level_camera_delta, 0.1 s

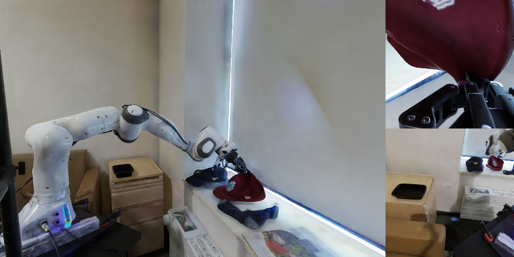R 313 375 1007, 73 68 -10, 32 -21 93, 12. Camera 543, 0 13 99, 100 -1 0

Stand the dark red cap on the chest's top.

R478443496499499499488
